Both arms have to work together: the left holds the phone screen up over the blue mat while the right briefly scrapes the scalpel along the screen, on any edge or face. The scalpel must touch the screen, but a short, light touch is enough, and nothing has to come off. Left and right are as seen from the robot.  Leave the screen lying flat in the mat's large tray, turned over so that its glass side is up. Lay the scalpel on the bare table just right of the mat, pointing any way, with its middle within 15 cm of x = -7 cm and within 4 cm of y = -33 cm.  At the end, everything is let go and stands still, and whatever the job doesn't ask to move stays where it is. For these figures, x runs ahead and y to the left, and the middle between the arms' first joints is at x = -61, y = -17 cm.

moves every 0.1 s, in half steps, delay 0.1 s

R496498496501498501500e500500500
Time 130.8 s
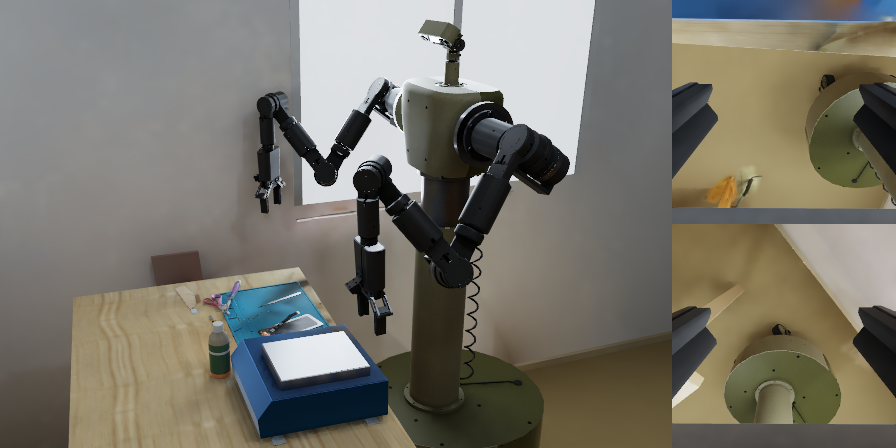C519 R451684790502600501538498592079e496648780 L521686597505600503466498594078e566650592

R480492485501492507500e499496499
R465488470503484511500e497494497
R451482452504478516500e497490494
R438474432502474520500e495486491
R434468411504468524500e495484491
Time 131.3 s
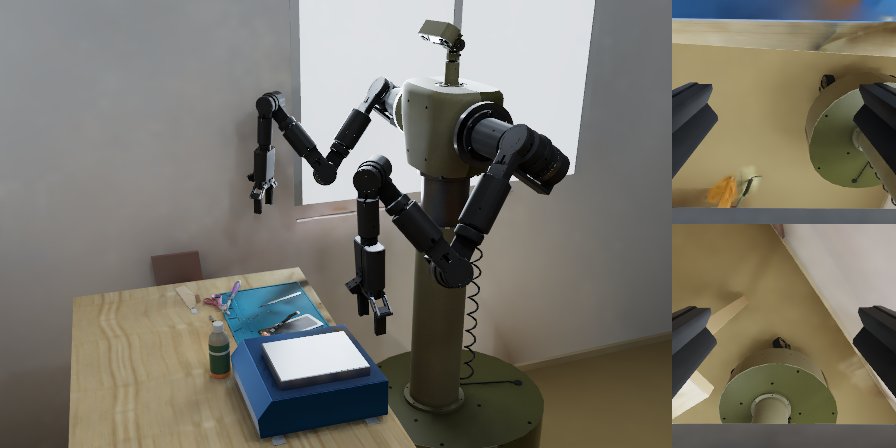C519 R442681780491600503526499597079e495647779 L521686597505600503466498594078e566650592

R436462390504464527500e495484491
R443460372499462528500e495484491
R455460352499458528500e495482491
R473466337498456527500e495480491
R495472330498456524500e495480491
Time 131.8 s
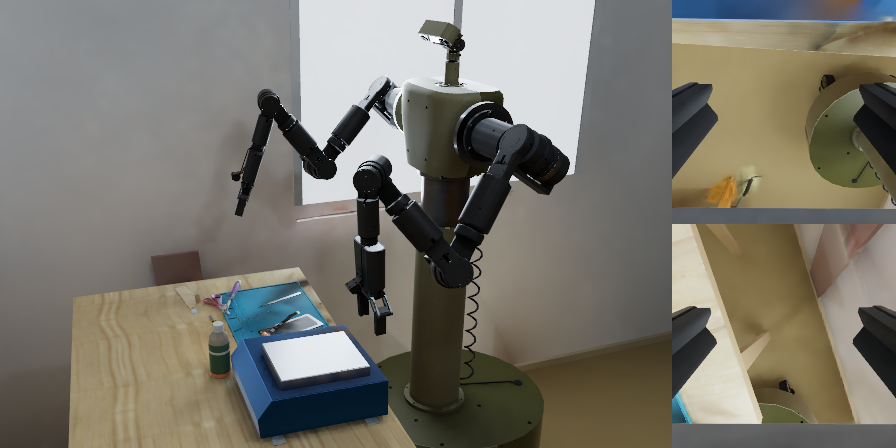C519 R428671744465594495491501600079e494642777 L521686597505600503466498594078e566650592

R517482328497456520500e493478493
R539496332497458517500e490480496
R558512347498462513500e490480498
R569526367498464507500e490480498
R576540388499468504500e490482501
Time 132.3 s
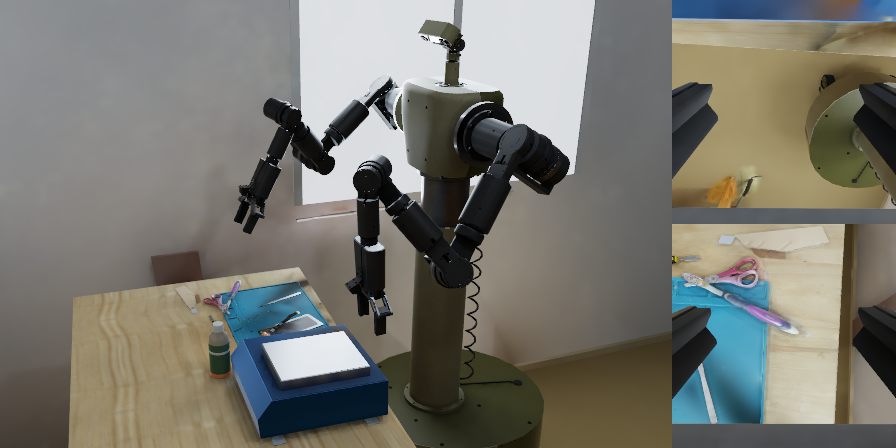C519 R439672702458588478456501590079e492637775 L521686597505600503466498594078e566650592

R580552410501474501500e490480501
R575562434504478499500e489478500
R566564453504482496500e489480503
R554564473504488496500e489482503
R544562485506492497500e489482503
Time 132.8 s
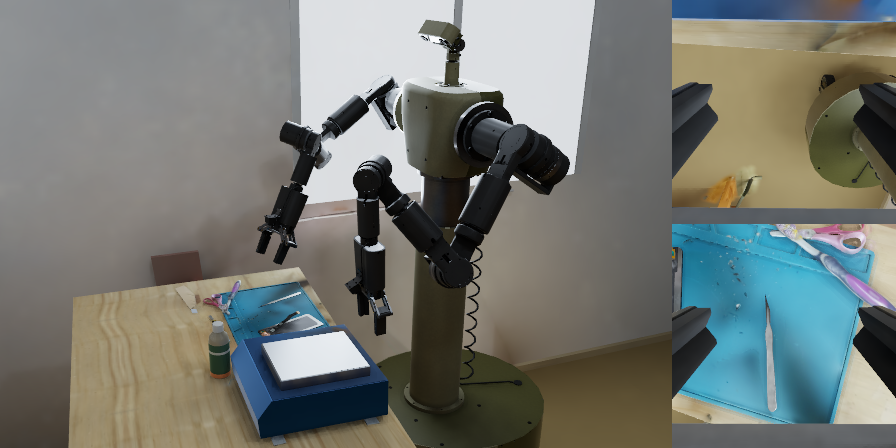C519 R458687684464589472441501581079e490632775 L521686597505600503466498594078e566650592

R534554495506494497500e490484501
R524542502504496496500e491488503
R515532505e494490503
R506518506e496494501
R500508506e499496499
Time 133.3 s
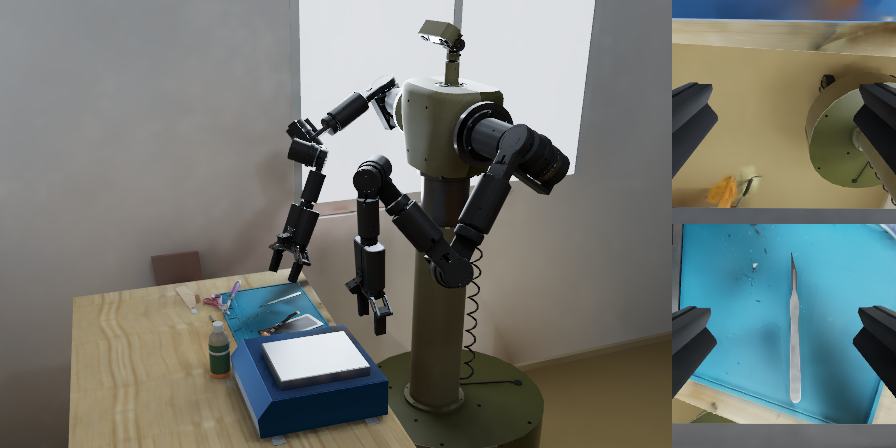C519 R465697683467590473439501579079e488630776 L521686597505600503466498594078e566650592

R499504504
R499502504
R499502504
R499502504
hold
L494500506e497498503
L476500521494496503500e487496510
L454502539490490507500e476492518
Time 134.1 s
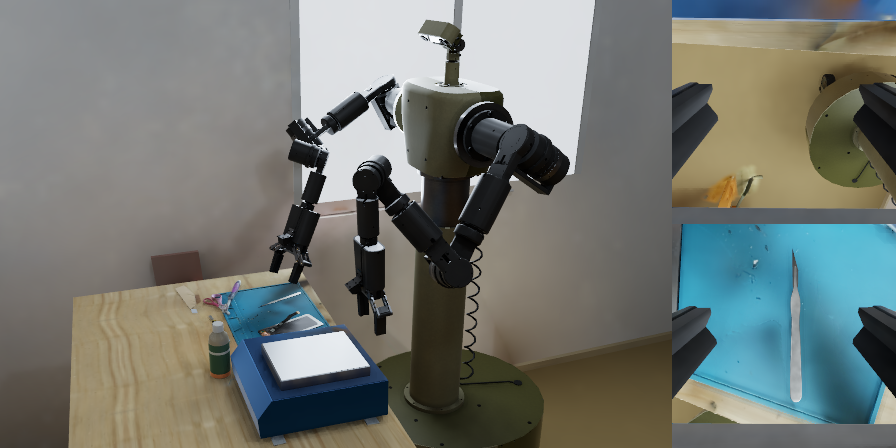C519 R465697683467590473439501579079e488629776 L520686599505600501464500593078e564649594

L434500558487488510500e464488526
L421498576486486514500e455482535
L413494592485486520500e451480541
L413490600485486522500e451476544
L414486607487488527500e451472547
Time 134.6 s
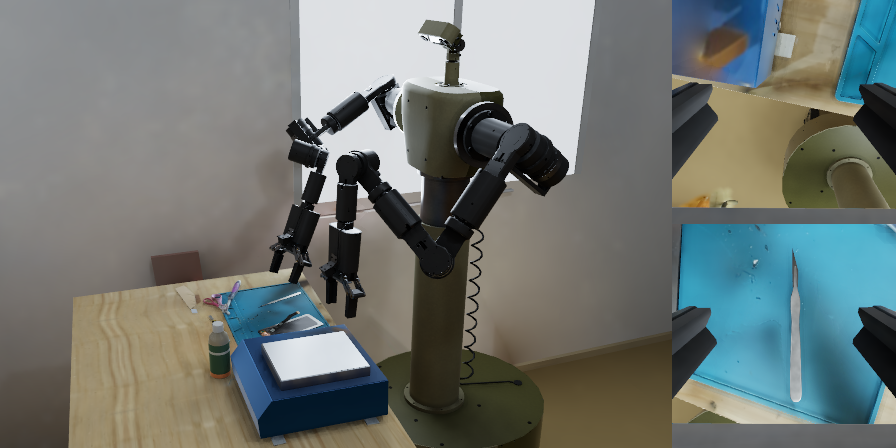C519 R465697683467590473439501579079e488629776 L499686620491599488450506586078e554645602

L423482607490490530500e457474547
L434482605491492528500e462476547
L449482591494496525500e468478542
L463486571497498520500e478482529
L479490542498498513500e487488518
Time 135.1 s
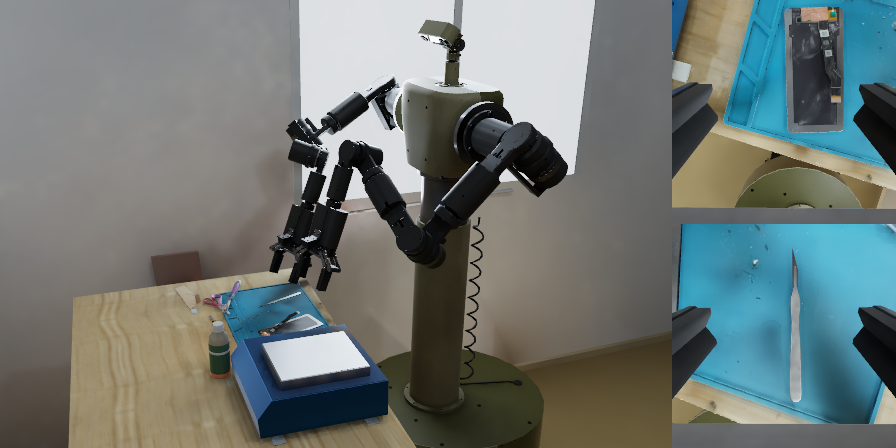C519 R465697683467590473439501579079e488629776 L484682644469593480443499582078e545639613

L491496517e496496507
hold
hold
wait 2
R499502501501500499460 L500506500496500504500
R499502501501500499460 L499512501493500510500
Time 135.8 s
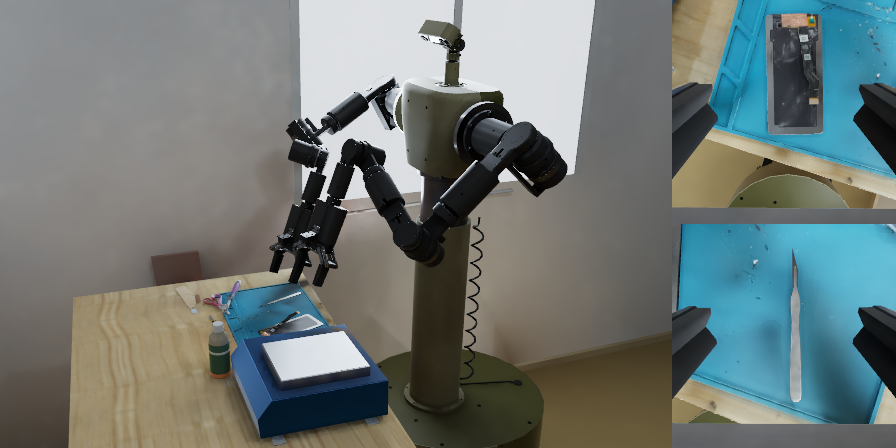C519 R464698683467591474439501579070e488629776 L482681646465591478442498582078e545641616

R499504501500500500460 L499520501490500515500e525546523
R497506503500500500472 L499526501485500520500e544576549
R497506503501500499492 L501524504488500514500
R497508503 L500522503488498514500
R497512503 L497524503485498520500e575584572
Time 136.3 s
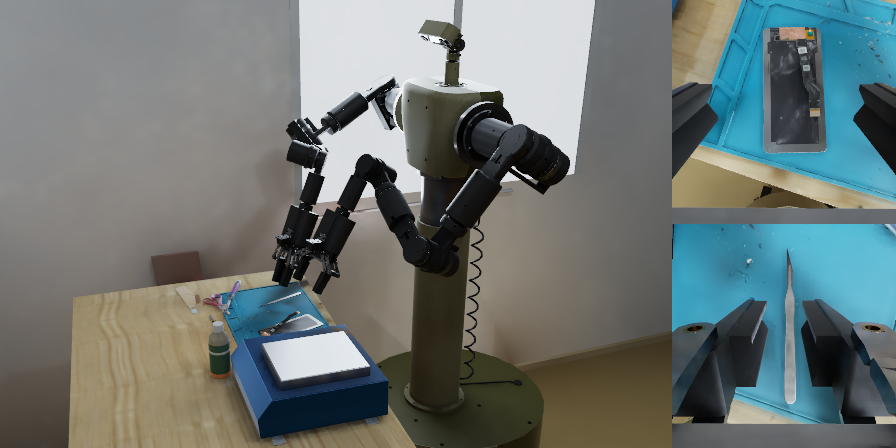C519 R464698684467591474439500579022e488630776 L481686646452582468443498582078e554653624

R497512503 L503526506490498515500
R499510504 L501524501490498515500
R497512506 L499526501485500520500e585560554
R496512504 L501526504487500518500e577548548
R497512503 L501524504488498517500
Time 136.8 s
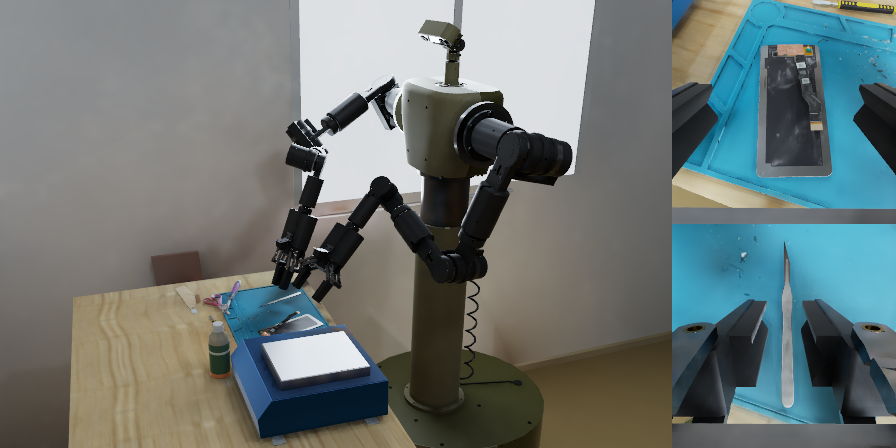C519 R463701684467591474439501579022e488631777 L481693647440568459443499582078e572669637

R499514504 L500526503486498517500
R499512504 L500522503487500515500e560526525
R499510501 L500522503488500514500e553520518
R500510500 L500520503490500515500
R500510500 L500518503488500514500
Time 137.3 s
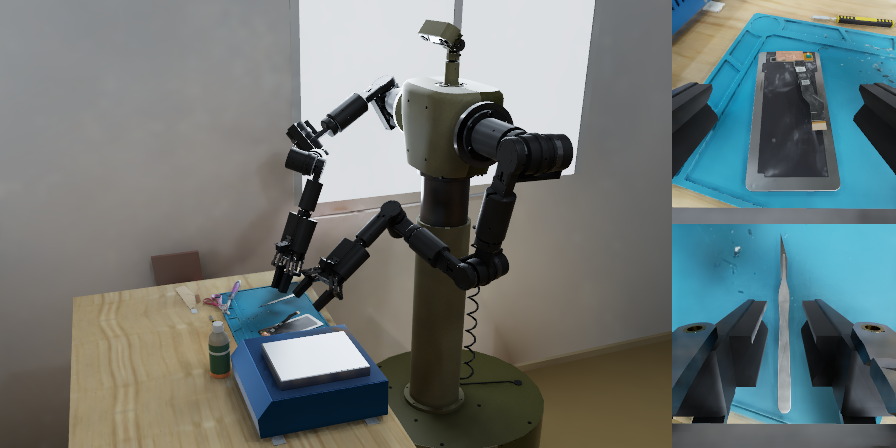C519 R463704685467591474439501579022e488632778 L480698648431554451442498581078e585675642

R499508501 L500516500488500511500e535510516
R500508500 L499514501491500511500e539510523
R500508500 L500514503493500510500
R499508501 L500512503493500507500
R499506501 L499510501494500508500e527504519
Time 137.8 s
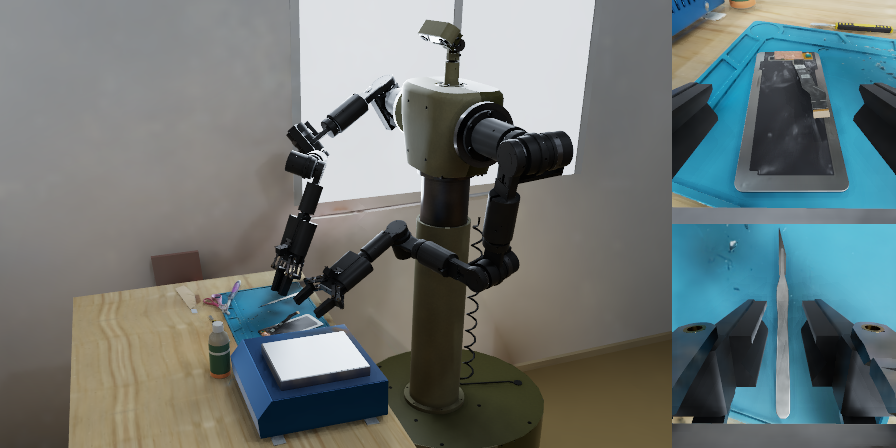C519 R463706685467591474439501579022e489633778 L480702648427542447441500581078e592677645

R500506500 L499510501494500508500e533504526
R500504500 L503512503494500506500
R500504500 L501506501
R499504501 L500504500496500504500
R499504501 L499506501497500506500e521500519
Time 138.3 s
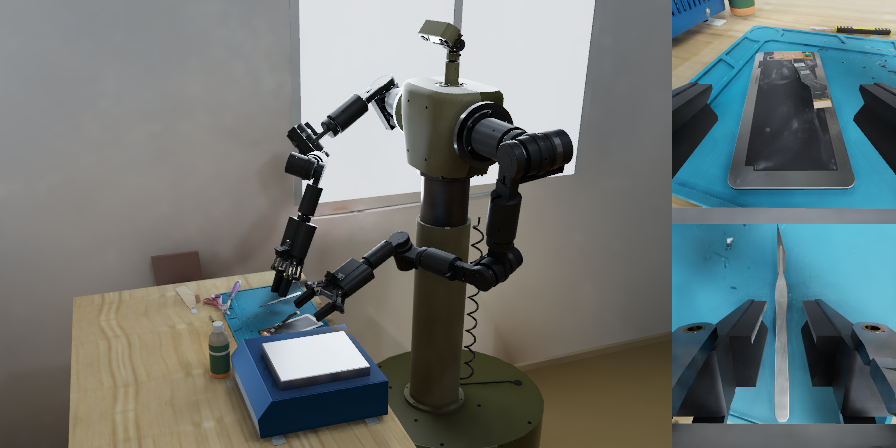C519 R463707685467591474439501579022e489633778 L480704649424536445441500581078e596677648

R500504500 L499506501497500506500e522500523
L503506503496500504500
R499504501 L501504501
R499504501 L499504501497500503500
L499504501497500506500
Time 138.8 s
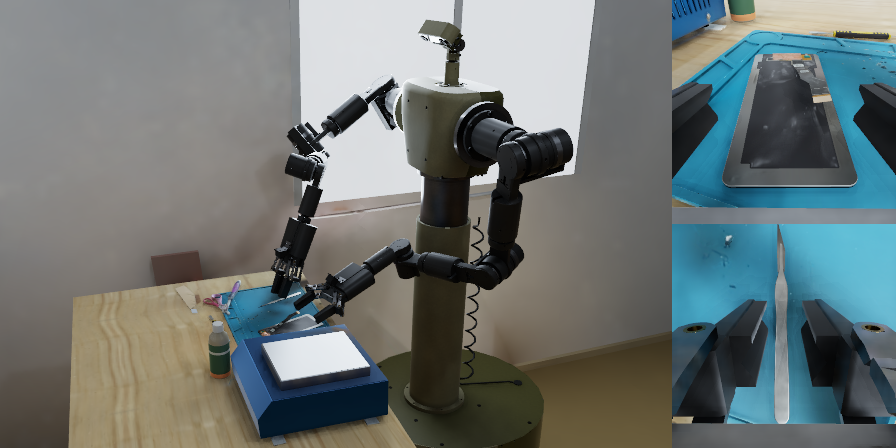C519 R463708685467591474439501579022e489634778 L480706649423531445442500581078e599677650

R500502500 L500504500e511500512
R500504500 L500504500497500503500e512498516
L500506500
hold
R500502500 L500504500497500503500
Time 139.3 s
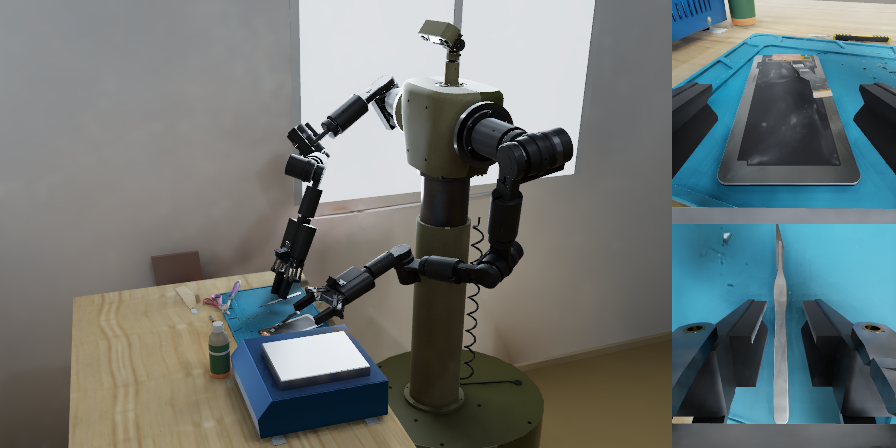C519 R463708685467591474439501579022e489634778 L480706649422528444442500581078e599677651

L500504500
R500504500 L500504500497500503500
L499504501497500506500
hold
Le505500509
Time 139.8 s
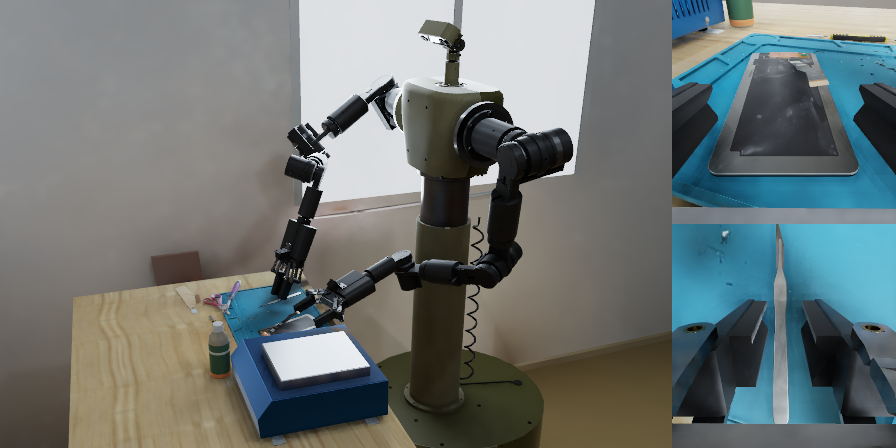C519 R463709685467591474439501579022e489634778 L479708650421524444442500582078e599677651

Le508500509
hold
hold
hold
hold
hold
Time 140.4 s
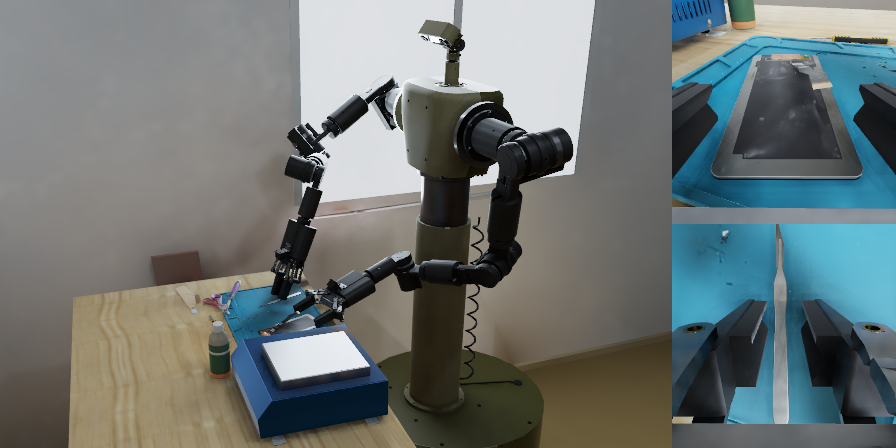C519 R463709685467591474439500579022e489634778 L479707649421524443442500581078e599677652

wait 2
R501502499 L503504500
R503502500 L503506500
R504502499 L500504500
R504504499 L500504500
L500504500
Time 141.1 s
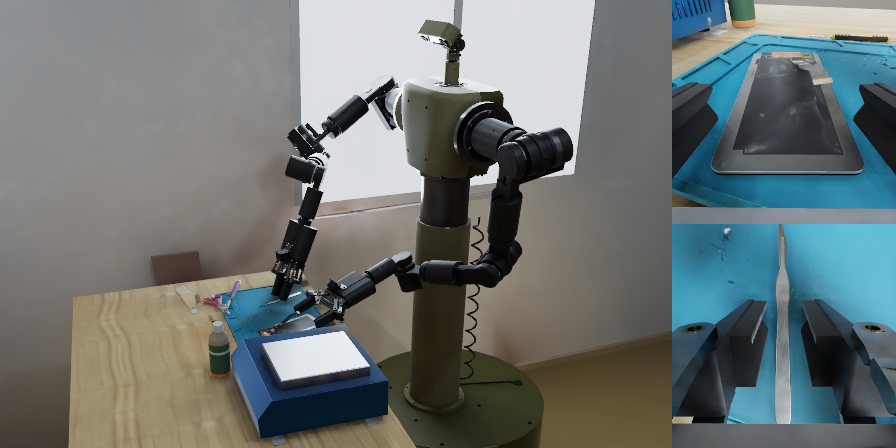C519 R463709685467591474439500579022e490634778 L480708649421524443442500581078e599677652

L500504500
R500502500 L500506500
R500502500 L500506500
R499502501 L500504500
R500504500 L500504500
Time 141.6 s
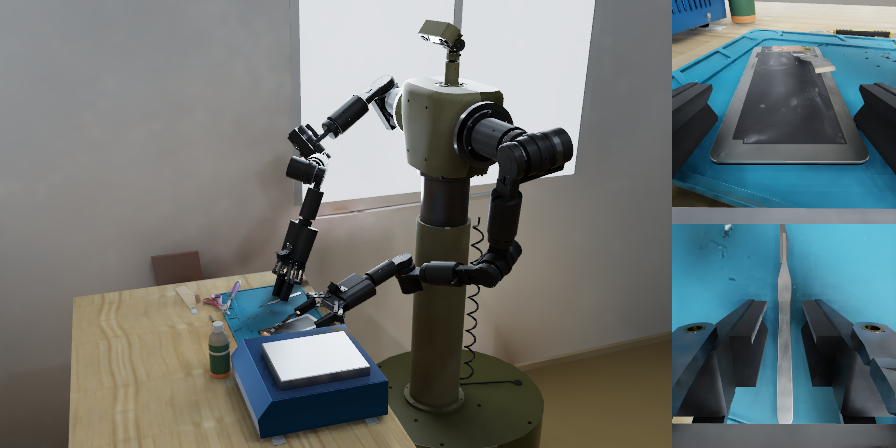C519 R464710685467591474439500579022e490634778 L480710649421524443442500581078e599677652

L500504500
R500504500 L500504500
L500506500
L500504500
hold
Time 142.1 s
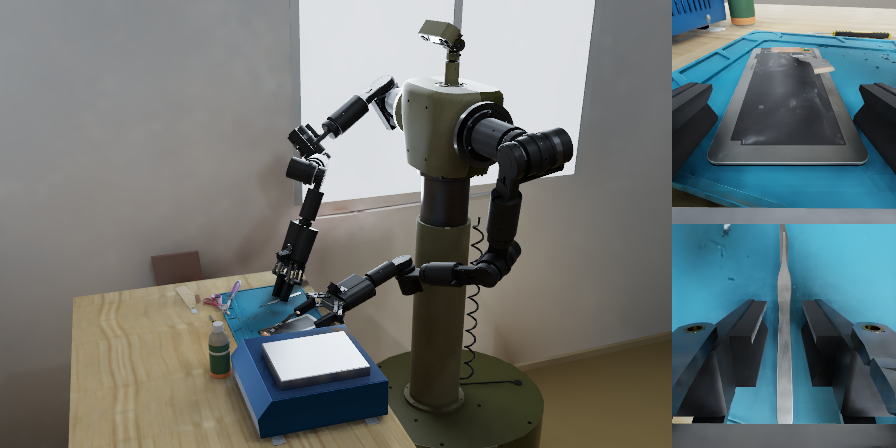C519 R463710685467591474439500579022e490635778 L480710649421523443442500581078e599676652

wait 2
R500502500499498501495 L499502501500498500495
R500502500500500500495 L500502500500498500495
R500500500500500500490 L500502500500500500495
R500500500500500500491 L500502500500500500490
R501502499500500500493 L500500500500500500490
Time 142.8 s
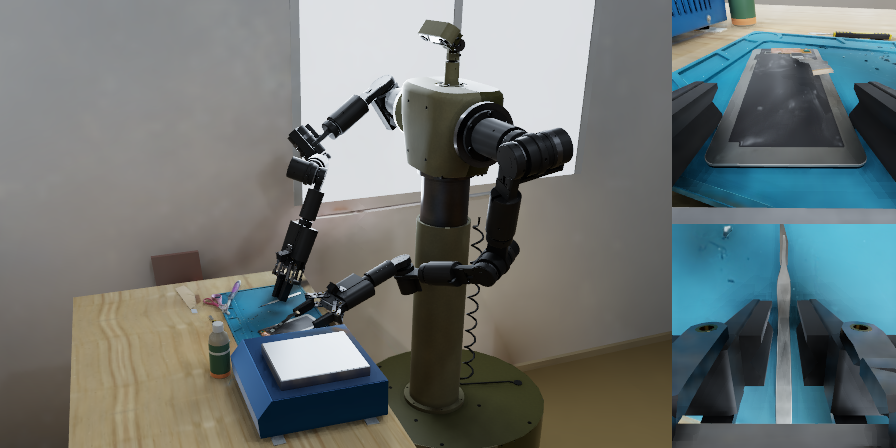C519 R463710685466590474438500579009e490635778 L479709649421523442441500581074e598676653

R501502499500500500495 L500500500501500499495
R501502499500500500495 L500502500501500499495
R504504501500500500495 L500502500500500500495
R501500501500500500505 L500500500500500500505
hold
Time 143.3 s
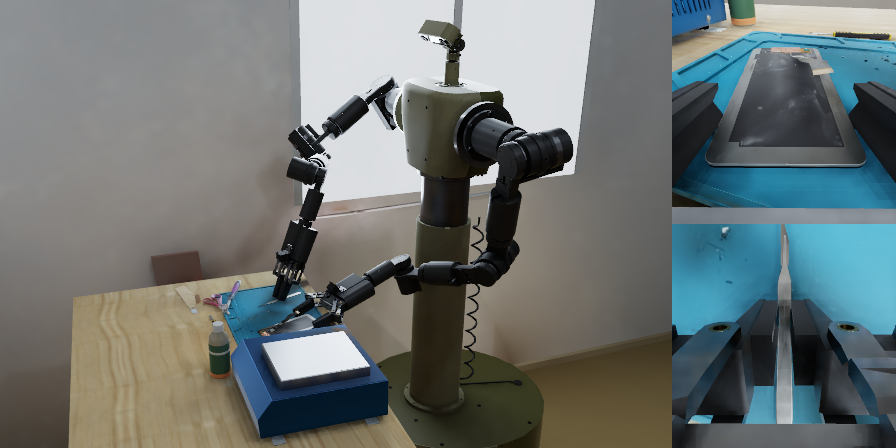C519 R463710685466590474439500579008e490635778 L479709649421523443441500581074e598676653

hold
hold
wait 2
R501496499 L501494501
R501492499 L501486501
R500488500 L504488504500506500500
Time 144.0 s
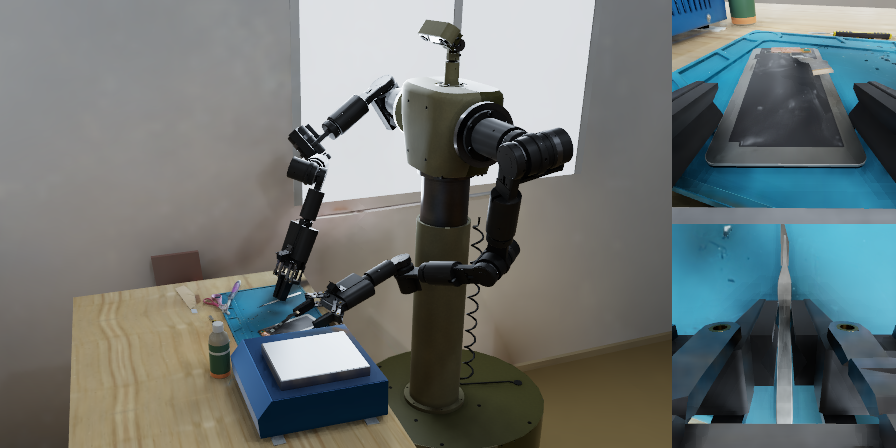C519 R463710685466591474438500579008e490635778 L480709649422524442441500581074e600677651

R499484501 L507490507500512500500
R499480499 L514494512500518500500
R499480499500498500500 L517498514500522500500
R497480500500496500500 L517500514499524499500
R497480500500496500500 L515500513499524499500e559506466
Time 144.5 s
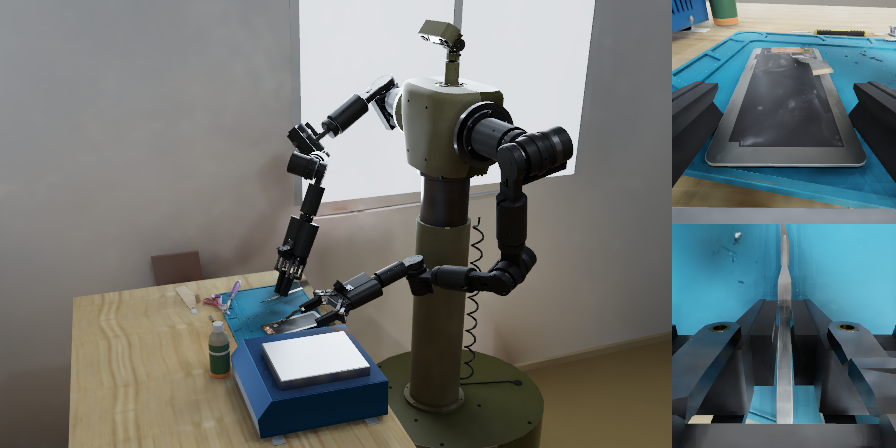C519 R464705685467591474437500578008e489633778 L483708652413524457455499589074e608679644

R500480500500496500500 L511504512500518500500e553502485
R500480500500494500500 L511506509500512500500
R500482500500494500500 L506504506497506500500
R500484500500494500500 L501506501
R500484500500494500500 L499504499500500500514e514498517
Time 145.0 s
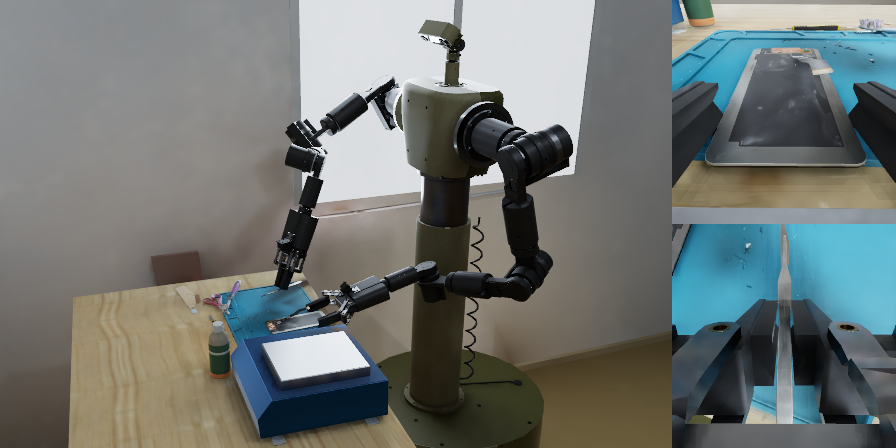C519 R465701685469591472433500574008e487631778 L485709654409523465464500593074e616680639

R500484500500494500500 L499502499500500500505e518498519
R501482499501494499500 L503506500
R501482499501494499500 L500506500
R500482497501494501500
R501482499501494501500
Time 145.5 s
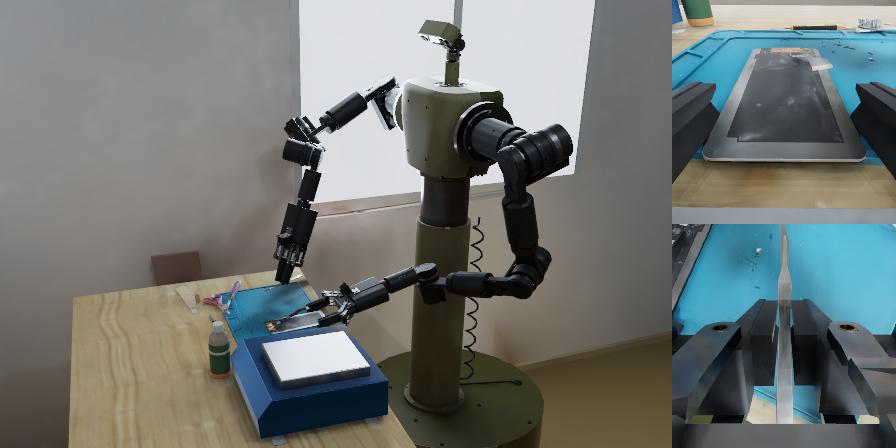C519 R465697685471591471429500571008e486629779 L484709654409523465464500593076e617679642

R500482500500494500500 L500500500500500500495
R501484499500494500500 L500500500500500500495e511498512
R501484499500494500500 L500502500501500499495e511498512
R501482499500492500500 L501502499501500499490
R500482500500492500500 L501498499500500500495
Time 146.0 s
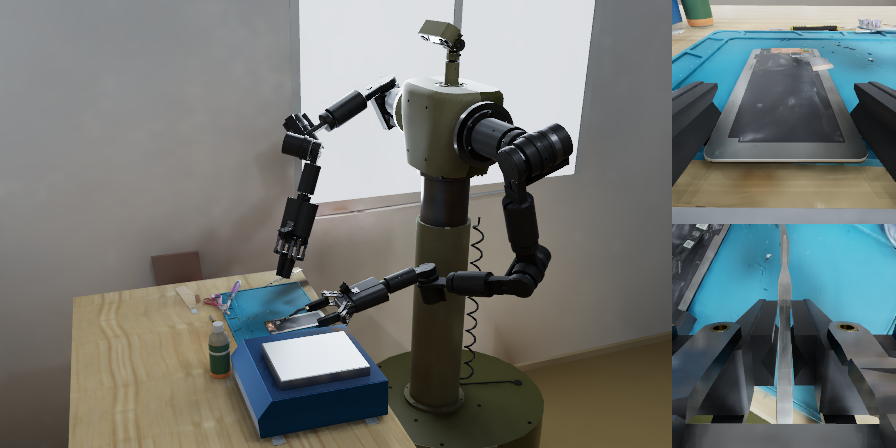C519 R466692684474592470425500566008e484626779 L484709654409523465464500593074e618679643

R501482499501494499500 L500494500500500500490
R501482499501494499500 L500486500500500500495
R499482499500494500500 L500480500500500500495
R501484496500494500500 L500474500500502500495
R502486493500494500500 L499472501500502500505
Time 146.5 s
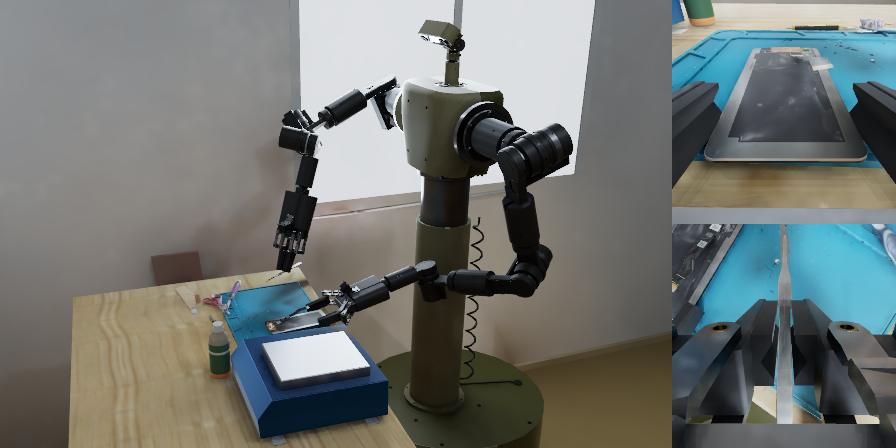C519 R467688684476592469421500561008e483624779 L484707654409524465464500593073e619679643

R503488489500494500500 L497472503500504500500
R503490486500494500500 L493472504500506500500
R502494490 L496484501
R502496490e499486493 L496484501499504501500
R502496487500496500500e500484492 L494480503499506501500
